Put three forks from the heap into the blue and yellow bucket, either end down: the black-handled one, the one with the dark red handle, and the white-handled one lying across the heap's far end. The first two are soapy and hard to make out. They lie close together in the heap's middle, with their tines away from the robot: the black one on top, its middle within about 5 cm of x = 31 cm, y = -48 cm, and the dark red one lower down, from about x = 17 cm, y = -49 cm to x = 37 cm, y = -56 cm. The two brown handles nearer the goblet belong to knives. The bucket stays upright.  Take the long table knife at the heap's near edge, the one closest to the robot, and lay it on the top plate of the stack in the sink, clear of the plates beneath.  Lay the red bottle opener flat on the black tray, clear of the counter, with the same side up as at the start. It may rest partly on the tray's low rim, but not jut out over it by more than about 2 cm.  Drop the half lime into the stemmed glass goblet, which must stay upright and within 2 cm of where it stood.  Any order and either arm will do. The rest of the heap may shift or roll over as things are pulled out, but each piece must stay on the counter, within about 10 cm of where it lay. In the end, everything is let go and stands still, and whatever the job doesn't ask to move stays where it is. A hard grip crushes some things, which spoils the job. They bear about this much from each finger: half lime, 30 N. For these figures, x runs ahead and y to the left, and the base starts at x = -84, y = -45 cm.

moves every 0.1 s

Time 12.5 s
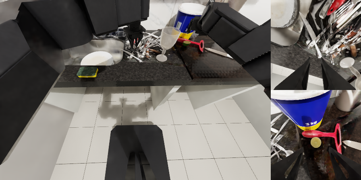C560 R597564396522574564595499468070e613533296 L498572369497600505588500548029e455512315

R500510502 L503515500498494499500e508505500
R500510501 L503514499498495499500e507503500
R500508501 L498509503500496501500
R499506501 L498506501
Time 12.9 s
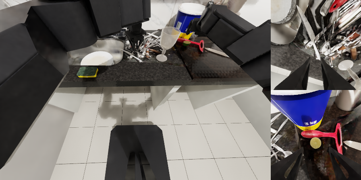C560 R597566397522574564595499468070e613534296 L500576369499600503585499553029e458513315

R499508502 L498508500499496500500
R499510502500501501500 L500510499499493500500
R501512502 L502511499499492499500
R500511501 L502509499498495499500
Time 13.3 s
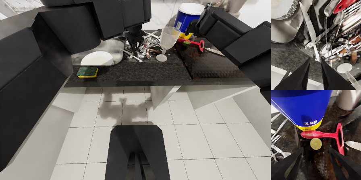C560 R598568398522573564595499468070e612535296 L500578369499600503580499559029e459515315

R500507500 L500506499499494500500
R499504500 L498504500500491500500
R498504500 L500504500499494499500
R498504500 L500505499
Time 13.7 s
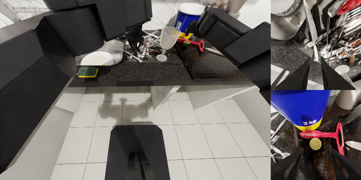C560 R598568398522574564595499467070e612535296 L500578369499600502575499566029e460517315

R498504500 L498504500
R499503500 L499504500
R500502500 L498504500
L499504500
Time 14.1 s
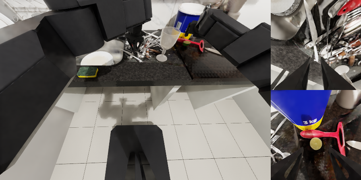C560 R598569398522574563595500467070e612535296 L500578369499600502575499566029e460517315

L499504499
L499503499
hold
hold
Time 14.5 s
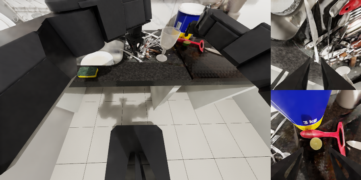C560 R597569398522574563595500467070e611536297 L500579369499600502575500566029e460518315

hold
R502514505 L500506500500502500500
R504527509 L500513501500503500500
R505534508 L499521499
R507529507 L499524499
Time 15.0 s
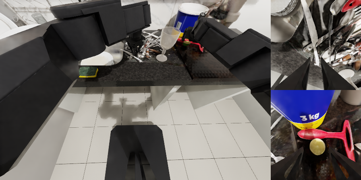C560 R598578401521574564595500469070e609539298 L500585369498600502577500564029e460521315

R507516507 L500520499
R506511505 L500515500
R504509504 L501510500
R503509502 L502507500
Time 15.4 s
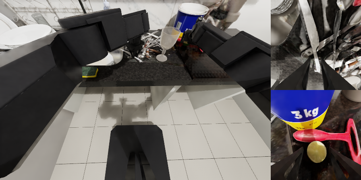C560 R599583404522574564595500468070e606541299 L499590369499600502576500564029e460526315

R502506501 L501505500
R502503501 L501503500
R501500501500500499495 L501503499500500500495
R500499500500500499495 L501503499500500500495
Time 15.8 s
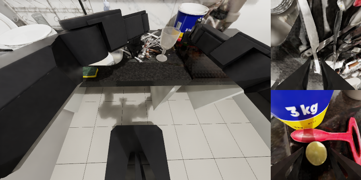C560 R600584404522574563595500468068e605541300 L499591369499600502576500565027e460526315

R500498500500500499492 L501503499500500500492
R499499500500500499492 L502503499500501500492
R499498501501499499492 L502503498499501499492
R499499501500499500492 L502503498499501499492
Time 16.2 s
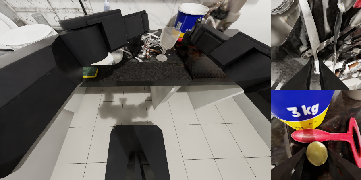C560 R599584404522574564595500468054e605541300 L499591369498600502576500565015e460526315

R500499500500500500492 L501503499500500500493
R501498500500500500492 L500503499500500500494
R500499500500500500492 L501503498499501500495
R501499500500500500493 L501503498499501500495
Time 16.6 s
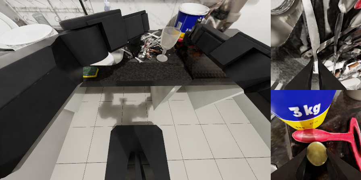C560 R599584404522574564595500468044e605541300 L499591369499600502576500565012e460526315

L500502500500500500495
L501502500500500500506
R501498500 L501502499
R501494500501500500506 L501498498
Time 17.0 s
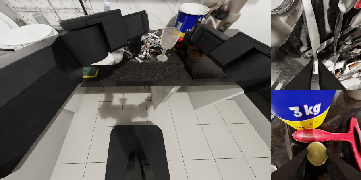C560 R599584404522574563595500468044e605541300 L499591369499600502576499565012e460526315

R501490500 L501493499
R499481497 L497485501500503500500
R497475494 L494476503501506501500
R498461490 L484465509503509502500
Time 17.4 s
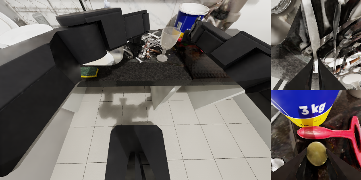C560 R596581401520576562595501468044e607540299 L500588368499600500581501559012e459523315

R500452487 L476456514505511502500
R500465493503499498500 L479467512505506502500
R500482499502499498500e504498497 L490483505
R502496500e501503499 L500496500
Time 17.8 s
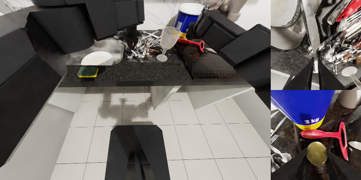C560 R597570399523574563595499468044e610537297 L494579371498600504584500554012e454515315

L501497499
L501497499
L500497499
L500497500
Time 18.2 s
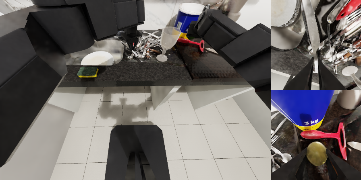C560 R597570399523574563595499468044e611537297 L494579371498600504585500553012e454515315

L499497501
L499497501
L499498501
L500498501
L500498501
L500498501
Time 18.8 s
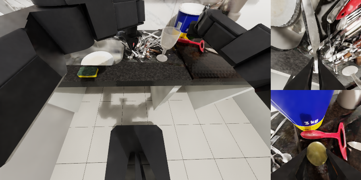C560 R597570399522574563595499468044e611537297 L494579371498600504585500553012e454515315

L500498501
L500498501
L499498501
hold
hold
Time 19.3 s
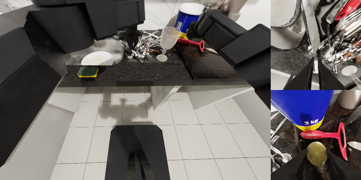C560 R597570399522574563595499468044e611537297 L494579371498600504585500553012e453515315

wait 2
R495489497500499500500 L485500502500502500500
R490478494499497501500 L470501503500503500500
R485468495500496500500 L458500505500502500500
R489462496501497499500 L457500505500503500500
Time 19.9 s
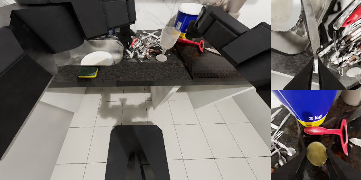C560 R593569396518578560596500470044e611536297 L486579372499600504587499550012e446514314

R490456497502497499500 L461500504501504501500
R489460495501496499500 L463500503501504501500
R488465494501496499500 L462501503500504501500
R488466493501497498500 L460500504500503501500
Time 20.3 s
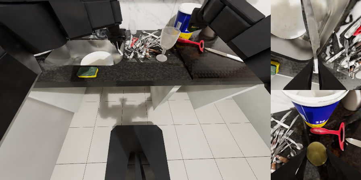C560 R588556394515579560597501474044e612530297 L471579373499600504590499544012e435513312

R487466492501497498500 L461500504501503501500
R483467491500496499500 L461501504501503501500
R482470490500496499500 L461503503501504501500e476494492
R482472490500496499500 L460503504501503501500e478494491
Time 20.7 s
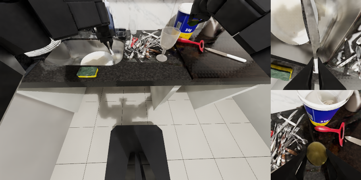C560 R581547389512581557598501479044e612524298 L455580375499600505592499538012e424512309

R478476488500495498500 L460505504500503501500
R475478488499494499500e500474500 L461511504501503501500
R473481487499493499500e499471500 L460515504501502501500
R477481487500494497500 L460523502499502501500
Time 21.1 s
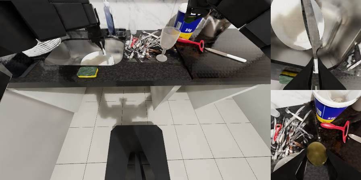C560 R571542384507583555599501486044e611518299 L443582377500600507595498530012e417512306

R478487485499495498500 L461531501498502501500
R476493485498494499500 L464534500498501501500
R472492485498494499500e495478502 L466534501499501501500
R471490485498494499500e494473502 L467534501499502501500
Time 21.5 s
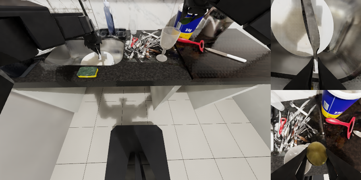C560 R563542377503586550600501491044e610514299 L433592378500600506597498524012e414518305

R473487486500493496500 L468535500499501502500
R470494485499493499500 L467537500499501502500
R468499485497493499500 L468535499499501501500
R471499487498493499500e490480504 L470531499499500502500
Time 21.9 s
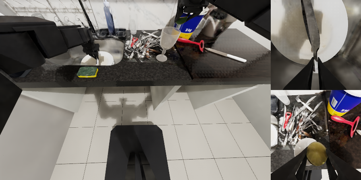C560 R554541372500588547600501498044e608510300 L424604379501600506598498518012e414524305

R477497490499495499500e492476502 L477524499
R488496494502497497500 L484521499
R490504497502498498500 L493520499
R491509496 L499521498499501500500
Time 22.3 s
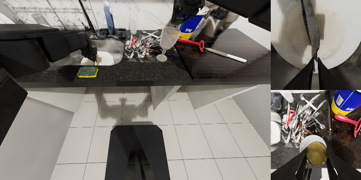C560 R550541370499588548600501500044e606506300 L419610379500600506598499519012e415528305

R491510496e495490501 L499519498
R492512496e495489501 L496516498
R496506496499498497500 L497511498
R495493500 L498511498
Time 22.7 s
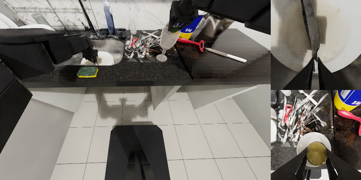C560 R549548369500589545600500501044e606505301 L418613379500600506598499518012e417531306

R496494501 L500513498
R496496500 L500515497
R496497500e497489499 L500514496
R496497499e497489499 L499510497
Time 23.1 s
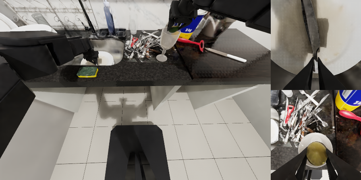C560 R548548369498589545600502501044e605505301 L418616379499600506598499518012e418532306

R499493500502499498500 L499507498
R498493500 L500506498
R498494500 L501506498
R498495500 L501506498
